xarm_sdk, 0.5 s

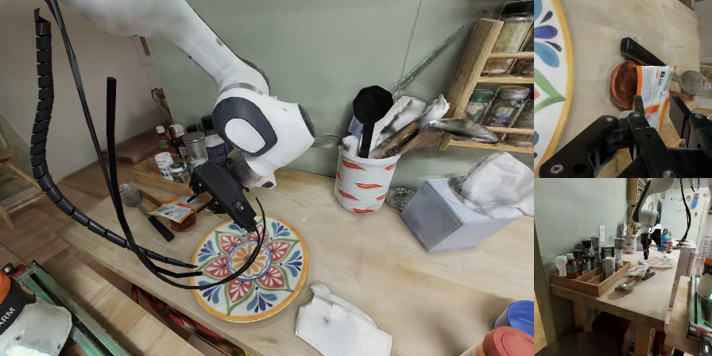R 360 -114 89, -29 73 -62, 0 64 77, 30. Camera 110 -494 448, 68 44 -59, 49 -87 -8
arm.set_servo_cartesian([360.1, -113.6, 89.3, 128.8, -10.6, -166.9])
arm.set_gripper_position(293)

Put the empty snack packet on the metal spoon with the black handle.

arm.set_servo_cartesian([364.5, -118.9, 76.1, 123.9, -8.9, -165.4])
arm.set_gripper_position(295)
